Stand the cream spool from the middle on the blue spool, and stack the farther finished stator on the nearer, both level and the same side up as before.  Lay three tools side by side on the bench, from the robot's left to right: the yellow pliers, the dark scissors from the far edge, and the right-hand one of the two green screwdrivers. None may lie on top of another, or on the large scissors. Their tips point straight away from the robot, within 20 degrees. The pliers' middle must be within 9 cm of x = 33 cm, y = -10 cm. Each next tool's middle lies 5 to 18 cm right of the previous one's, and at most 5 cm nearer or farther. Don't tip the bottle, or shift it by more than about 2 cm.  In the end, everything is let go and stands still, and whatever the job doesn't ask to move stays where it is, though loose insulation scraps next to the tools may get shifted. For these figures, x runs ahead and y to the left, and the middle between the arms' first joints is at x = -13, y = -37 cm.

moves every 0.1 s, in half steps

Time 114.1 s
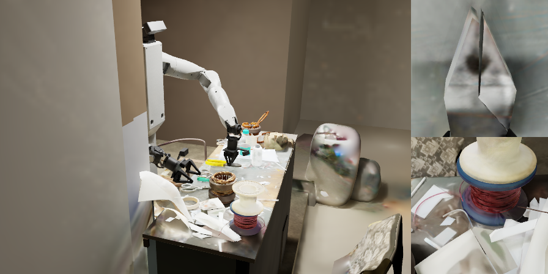C520 R490688627587537467464502407089e343675688 L535723738491599495452491413028e502622830

L490534512506492506490
L488528508504494505490
L489522504504496505490
L488520502501496504490
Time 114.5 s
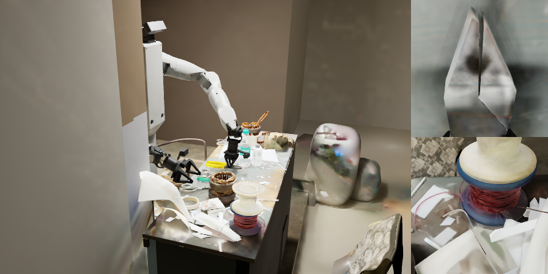C520 R490688627587537467464502407089e343675688 L535727740489599498455494411028e502624829

L487520498501496504490
L488522502
L487522500501496504490
L485518501
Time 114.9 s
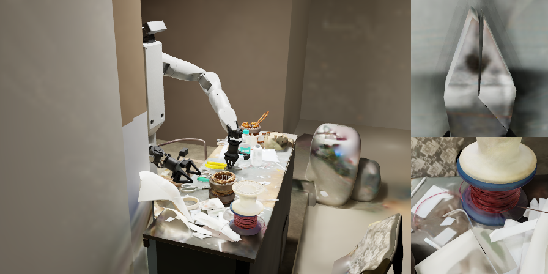C520 R490688627587537467464502407089e343675688 L536729740489599499457494410028e502624829

L487514500501498502517
L487512500501500502517
L485510499499500504516
L485510499499500504505
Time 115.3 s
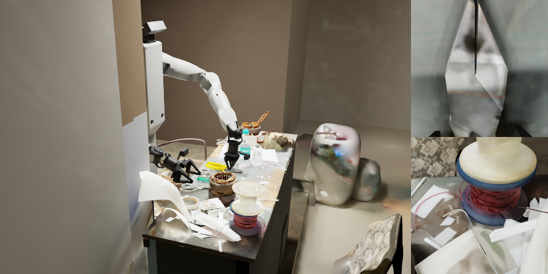C520 R490688627587537467464502407089e343675688 L536729740489599498458494410043e502625828

L487510500
L490508501
L494504500
L496502499
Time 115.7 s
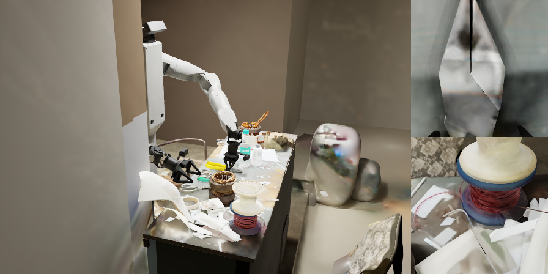C520 R490688627587537467464502407089e343675688 L534730740488599498458493410043e502624829

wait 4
L496462501499500498500
L491424505496500495500
L467416520490500489500
L464424547485498482500
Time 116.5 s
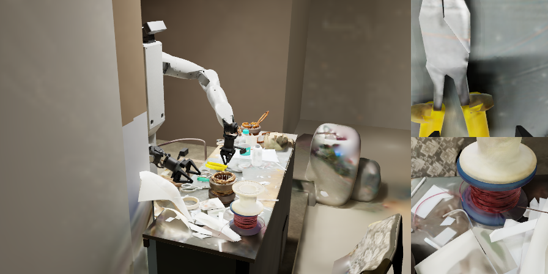C520 R490688627587537467464502407089e343675688 L530718739493599493457490410043e499620836

L446440568486498484500
L434448577485498488500
L431444575483498489500e411446606
L438436575483498487500e404436605
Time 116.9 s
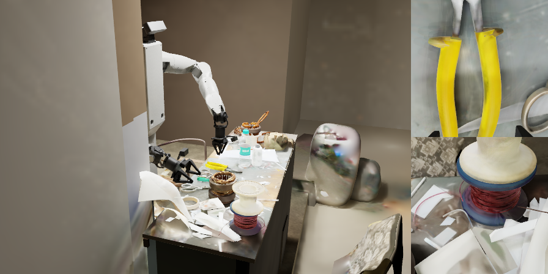C520 R490688627587537467464502407089e343675688 L519709750500598482456484411043e487611853

L435434580481496488500e395424603
L434430583478494487500e385410600
L453448564486494490500e415430571
L467468546492496494500e444452545
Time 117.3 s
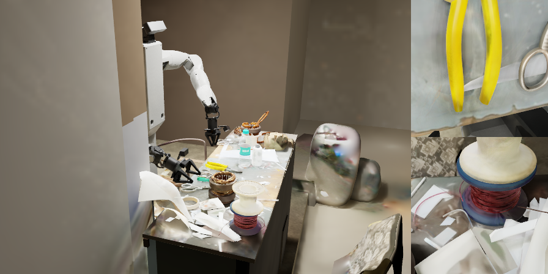C520 R490688627587537467464502407089e343675688 L510699759506596472457477412043e474601866

L486486526
L503498508
hold
hold
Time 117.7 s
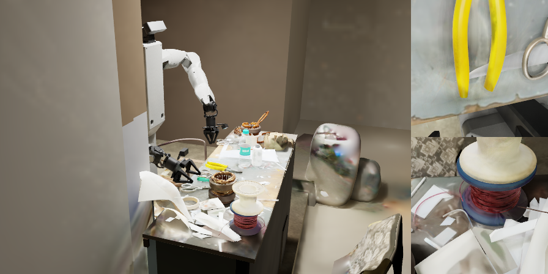C520 R490688627587537467464502407089e343675688 L509698762507596472458477412043e471598868

hold
hold
hold
hold
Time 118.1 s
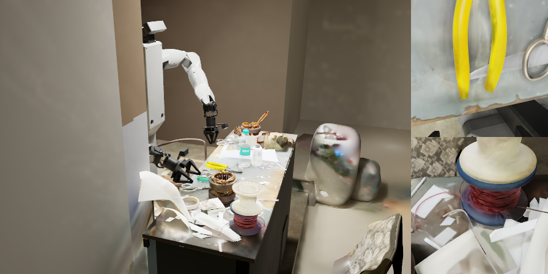C520 R490688627587537467464502407089e343675688 L509698762507596472458477412043e471598868

hold
hold
hold
hold
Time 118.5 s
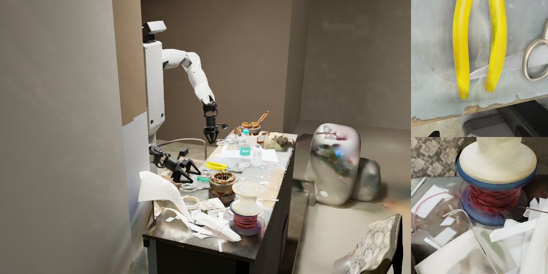C520 R490688627587537467464502407089e343675688 L509698762507596472458477412043e471598868

hold
hold
hold
hold
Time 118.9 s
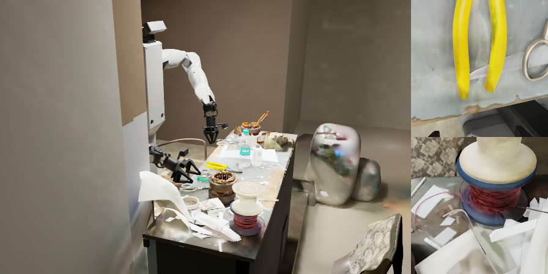C520 R490688627587537467464502407089e343675688 L509698762507596472458477412043e471598868

done
